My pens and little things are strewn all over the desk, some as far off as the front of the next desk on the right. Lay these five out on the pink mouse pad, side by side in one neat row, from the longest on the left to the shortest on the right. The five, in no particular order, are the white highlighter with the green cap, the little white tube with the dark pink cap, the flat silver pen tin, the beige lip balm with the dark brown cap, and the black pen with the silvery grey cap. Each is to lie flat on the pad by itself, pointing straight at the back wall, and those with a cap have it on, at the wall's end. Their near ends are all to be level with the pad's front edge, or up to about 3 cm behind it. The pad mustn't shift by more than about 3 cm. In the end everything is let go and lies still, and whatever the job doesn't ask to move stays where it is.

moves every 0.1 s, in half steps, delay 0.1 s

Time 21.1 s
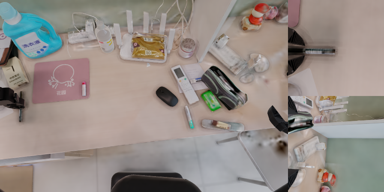C571 R616659303467526591594500534094e584685198 L359712309500600500401500484014e388608256

L500500500500500500492
L500500500500500500492
L500500498500500500492
L500490498
L500478500
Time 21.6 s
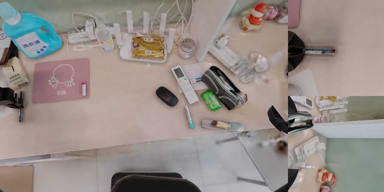C571 R616659303467526591594500534094e584685198 L359711309500600500401500484009e388608256

L498470500
L498470500
L498470500
L500470500
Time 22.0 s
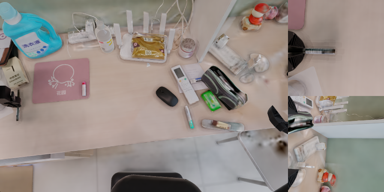C571 R616659303467526591594500534094e584685198 L359706309500600500401500484009e388605255

L500482500
L500494498
hold
hold
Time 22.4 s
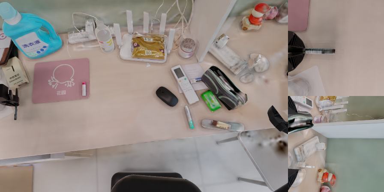C571 R616659303467526591594500534094e584685198 L359703309500600500401500484009e388603255

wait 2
L521498520502506500492e510494512
L576492571506520501492e536480537
L643486620509536504492e569466566
L682488627511542504492e588460573
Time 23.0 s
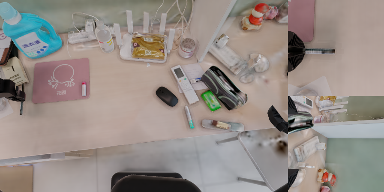C571 R616659303467526591594500534094e584685198 L369702319500600503400500492009e392601259

L672496595508538503492e586462561
L613500551504524503492e562476538
L544500516502510502492e526488515
hold
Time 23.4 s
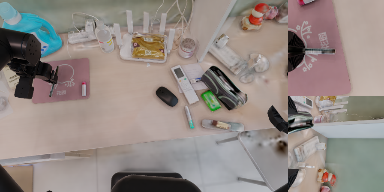C571 R616659303467526591594500534094e584685198 L398701335500600508401499514009e406595270

hold
hold
hold
L500502502501460496492
L500500502501452496492
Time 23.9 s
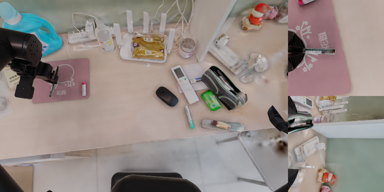C571 R616659303467526591594500534094e584685198 L399701335499600509400498509009e406595270

L494500501501444496492
L498500500501452496492
L492502501501438496492
L496502499501448496492
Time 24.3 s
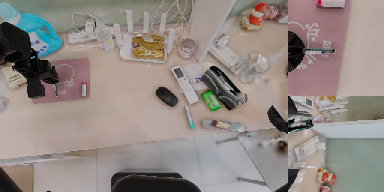C571 R616659303467526591594500534094e584685198 L399700336499600509405502470009e403597268

L493502493499432494492
L498500498499404492492
L498502491500392490492
L504502491500394490492
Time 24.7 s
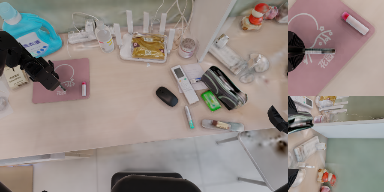C571 R616659303467526591594500534094e584685198 L398701336498600509439506421009e397595262

L505500493500394490492
L505498495500394490492
L507498497502394490492
L508498501502394490492
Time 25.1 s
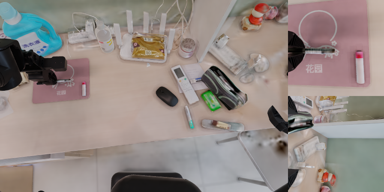C571 R616659303467526591594500534094e584685198 L397701335499600508516508402009e395592259

L508498501502394490492
L505498505501394492492
L505498507501394492492
L503498507501398492492
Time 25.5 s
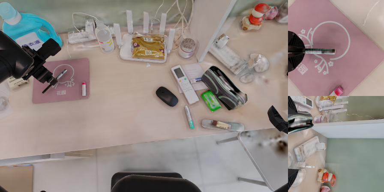C571 R616659303467526591594500534094e584685198 L398701335499600509583506444009e397595262

L499498506501438494492
L497500506501446494492
L500500502501452496492
L494512501500464498492
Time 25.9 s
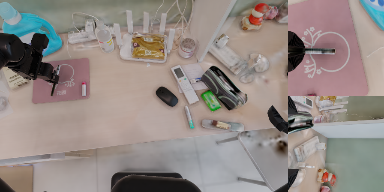C571 R616659303467526591594500534094e584685198 L399701335499600509600502491009e398600265

L497524504500470498492
L496526501500474498492
L492526499500486500492
L494526499
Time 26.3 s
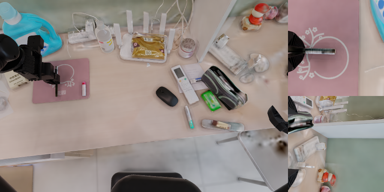C571 R616659303467526591594500534094e584685198 L399704335499600509599500511009e397603265

L496520499
L498514500
L498512502
L500512500
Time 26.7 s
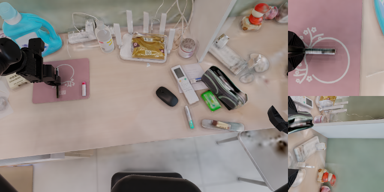C571 R616659303467526591594500534094e584685198 L398708335499600509599500512009e397605265

L500508502
L500504502500502500514
L500502502500502500512
L498500500500500502510
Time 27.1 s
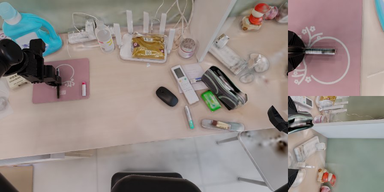C571 R616659303467526591594500534094e584685198 L398709335500600509599499512013e397605265

hold
hold
hold
hold
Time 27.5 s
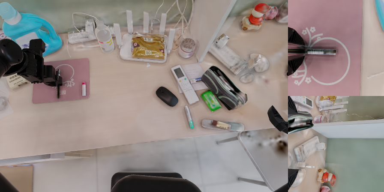C571 R616659303467526591594500534094e584685198 L398709335499600508599500512020e397605265

L500488500
L500478500
L500470502
L500470502
L498470500500500500521
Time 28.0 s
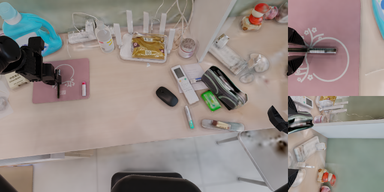C571 R616659303467526591594500534094e584685198 L399705335499600508599500512020e397604265

L498472500500500500521
L498482500500498500516
L498494500500498500506
L496500499
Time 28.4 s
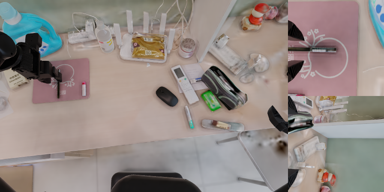C571 R616659303467526591594500534094e584685198 L399701336499600508599500512039e397601265

hold
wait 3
Re505498497
R505500497497498495500e518492491
R509500494492498488500e538484483
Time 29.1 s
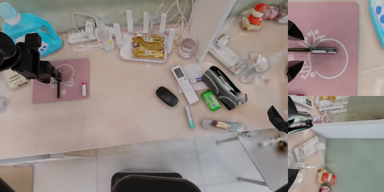C571 R616659303467526591594500534094e586684198 L398701335499600508599500512040e397601265

R511500494487496483500e556472474
R512500492483494481500e571460466
R507500493480492476500e582448464
R503504494477490471500e588434465
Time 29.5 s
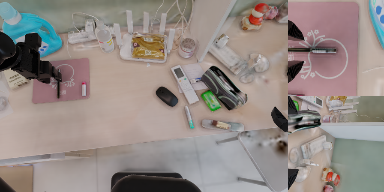C571 R618659302468538586592492538094e597678193 L398701336499600508599500512040e397601265

R494508497473486469500e593418470
R486514497469484468500e595404479
R478522500467480468500e593394493
R467530500465478467500e586386508
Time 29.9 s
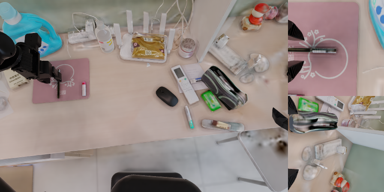C571 R616660302470561574585481550094e616661188 L398701335499600508599500512040e397601265

R460540497463476467500e577382522
R450550493463474467500e566380541
R445560488463472467500e553384556
R442566481463470469500e542392573
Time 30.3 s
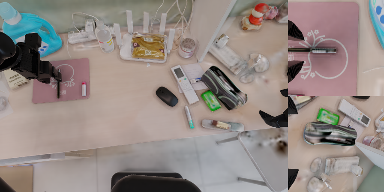C571 R608669302477583551570478568094e631637194 L398701335499600508599500512040e397601265

R440570475463470471500e527404584
R441570469464470473500e516416592
R442572463466470475500e503432592
R448568460469472478500e496446591
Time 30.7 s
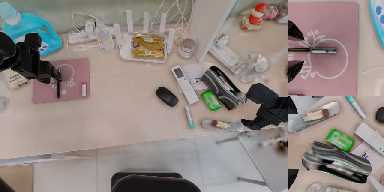C571 R596682297487596524549485586094e636619211 L398701335499600508599500512040e397601265

R453560459473476483500e489462583
R461552460476480485500e485472572
R470542464482482487500e485480560
R479532470485486491500e488488543
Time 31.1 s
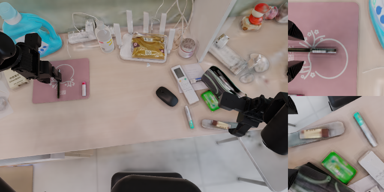C571 R587693289497600506533496594094e634610227 L398701335499600508599500512040e397601265

R488520479491492496500e494494523
R494510489e496498509
R499504496
hold
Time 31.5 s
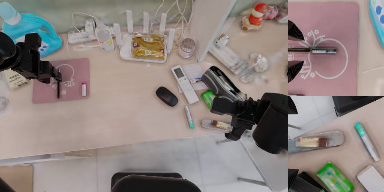C571 R585696286500600500528500596094e633609232 L398701335499600508599500512040e397601265

hold
hold
R496512501500500500460
R491524502500502500460
R493522503500502500460
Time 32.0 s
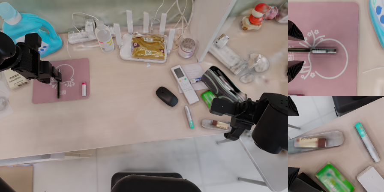C571 R584698286500600500529500596082e632609233 L398701335499600508599500512040e397601265

R495520505500500500466
R493524505500502500482
R493522503500502500490
R497520504
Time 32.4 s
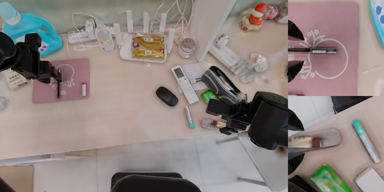C571 R583703287500600500530500596042e631610236 L398701335499600508599500512040e397601265

R498522502
R498518500
R500512500
R500512502
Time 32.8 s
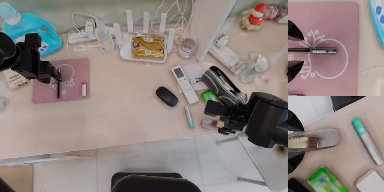C571 R583706287500600500530500595040e631611237 L398701335499600508599500512040e397601265

R500510502e497492508
R500506500e497490508
R502502502500500500473
R500500502500500500473
